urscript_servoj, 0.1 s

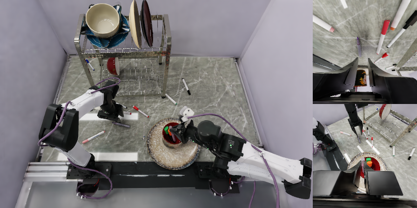R joints 63 35 29 -15 9 5, 137 -75 206, 55 77 -32, 81 -59 -1, 10. L joints -19 92 57 -51 0 -93, 257 183 56, 5 -3 -100, 97 -25 6, 34. Camera -184 8 956, 51 -2 -86, -1 -100 2
servoj([1.1038, 0.6045, 0.5136, -0.2548, 0.1599, 0.0844]) # right
rq_move(225) # right
servoj([-0.3261, 1.6122, 0.9869, -0.8950, 0.0048, -1.6293]) # left
rq_move(157) # left

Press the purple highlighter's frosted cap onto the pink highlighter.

servoj([1.1117, 0.5989, 0.2910, -0.0158, 0.1711, 0.0726]) # right
rq_move(255) # right
servoj([-0.3328, 1.6176, 0.9833, -0.9461, -0.0082, -1.6430]) # left
rq_move(156) # left
